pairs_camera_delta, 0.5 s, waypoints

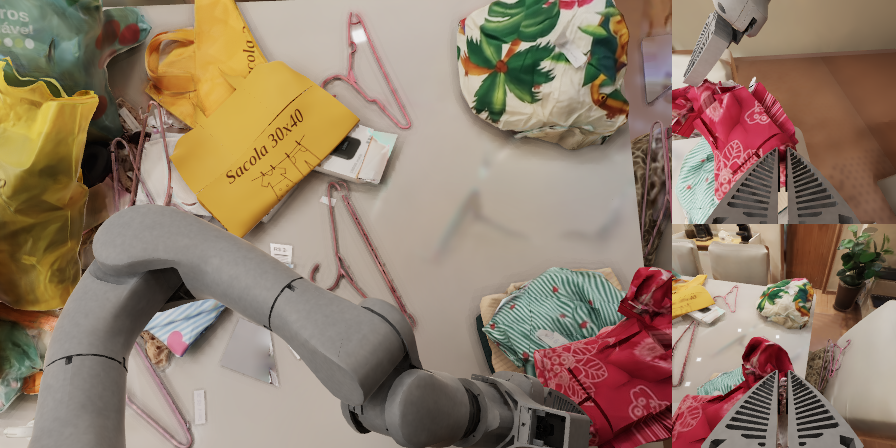R 464 123 741, -9 -50 86, 97 -24 -4, 9. L 310 259 750, 76 27 59, -17 96 -22, 8. Camera 1056, -9 -24 -97

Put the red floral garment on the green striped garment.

R: position x=+5 y=-2 z=+48 rotation rx=+0.1 ry=-0.2 rz=+0.9 grip=-6 | L: position x=+1 y=-4 z=+48 rotation rx=+0.2 ry=+0.0 rz=+0.7 grip=-7
